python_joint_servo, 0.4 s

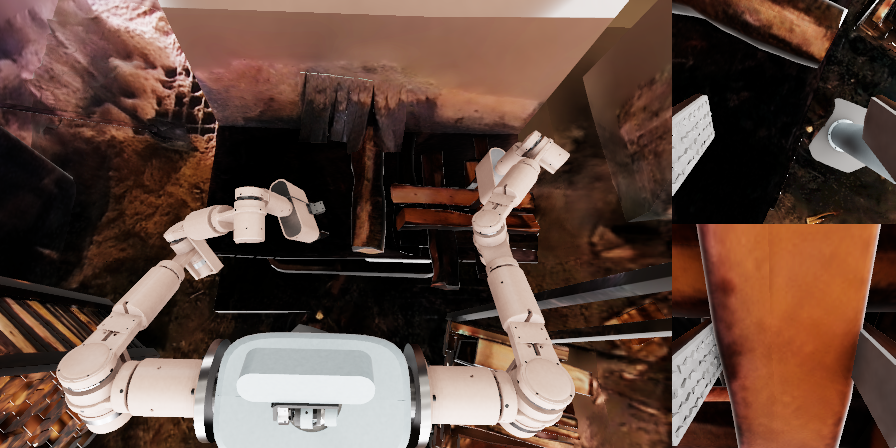R joints -29 88 156 -42 -50 90 50, 568 -490 110, -6 11 -99, -100 0 6, 63. L joints -140 -99 152 -108 -43 106 -20, 408 21 281, 16 -38 -91, -93 -37 0, 82. Camera 76 -30 1238, 32 0 -95, 2 -100 1
right.servo_j([-0.514, 1.531, 2.729, -0.730, -0.877, 1.570, 0.869])
right.gripper.move(0.063)
left.servo_j([-2.447, -1.729, 2.645, -1.880, -0.749, 1.850, -0.346])
left.gripper.move(0.082)

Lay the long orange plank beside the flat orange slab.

right.servo_j([-0.518, 1.532, 2.729, -0.731, -0.878, 1.565, 0.873])
right.gripper.move(0.021)
